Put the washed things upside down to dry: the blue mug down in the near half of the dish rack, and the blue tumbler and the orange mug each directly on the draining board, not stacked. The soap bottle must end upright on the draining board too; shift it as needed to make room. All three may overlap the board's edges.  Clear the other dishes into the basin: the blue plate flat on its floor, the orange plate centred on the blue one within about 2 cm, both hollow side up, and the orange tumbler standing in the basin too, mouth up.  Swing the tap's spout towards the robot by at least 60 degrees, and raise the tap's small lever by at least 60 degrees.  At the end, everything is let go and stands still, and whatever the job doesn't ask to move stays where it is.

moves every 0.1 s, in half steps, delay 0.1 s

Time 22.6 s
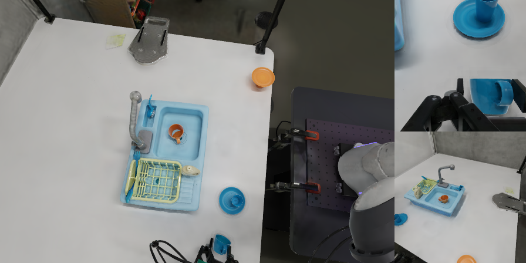C572 R521694218524569568592506462061e572563231

R503544488518504478500
R506540493505504481500
R508530500500504484500
R510522502498506483500
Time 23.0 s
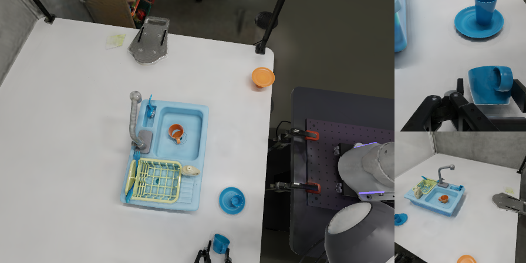C572 R520697216525562574592507462061e572576225

R514520503498504485500
R510520501497504487500
R506518500496502491500
R500510498
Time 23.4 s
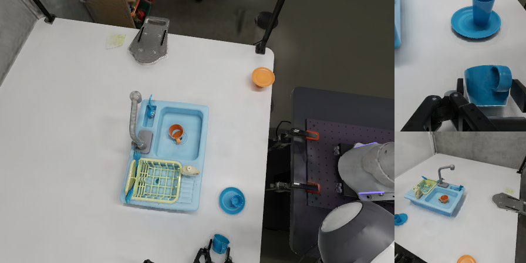C572 R522699217530561574592501461061e571579225

R499502498
R499496496
R501494496
R503496497
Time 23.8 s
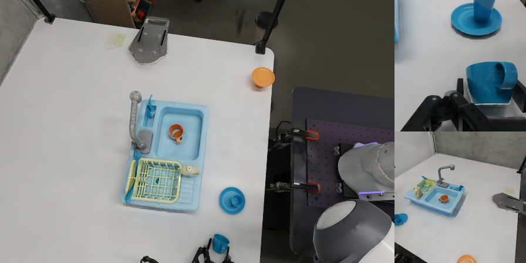C572 R521700216531561573592500461061e571581226

R504496499
R504498501
R503496503
R501496502
